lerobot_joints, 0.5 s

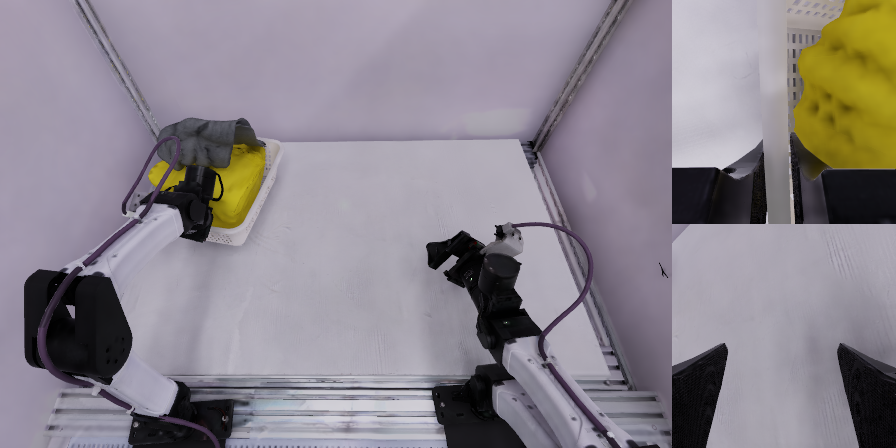R joints 3 45 12 12 1 37, 290 -271 110, 94 3 -35, -18 -81 -56, 88. L joints -11 97 72 -41 -35 -83, 395 301 113, 43 50 -75, 90 -27 34, 12. Camera -90 -21 829, 55 -1 -83, -5 -100 -3
{"right_j1.pos": 3.0, "right_j2.pos": 45.1, "right_j3.pos": 12.3, "right_j4.pos": 12.3, "right_j5.pos": 1.0, "right_j6.pos": 37.1, "right_grip.pos": 100, "left_j1.pos": -11.3, "left_j2.pos": 97.2, "left_j3.pos": 71.7, "left_j4.pos": -41.3, "left_j5.pos": -35.4, "left_j6.pos": -83.4, "left_grip.pos": 14}

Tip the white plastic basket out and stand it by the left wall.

{"right_j1.pos": 3.0, "right_j2.pos": 45.1, "right_j3.pos": 12.3, "right_j4.pos": 12.3, "right_j5.pos": 1.0, "right_j6.pos": 37.1, "right_grip.pos": 100, "left_j1.pos": -11.7, "left_j2.pos": 94.7, "left_j3.pos": 71.5, "left_j4.pos": -36.3, "left_j5.pos": -36.2, "left_j6.pos": -85.6, "left_grip.pos": 0}
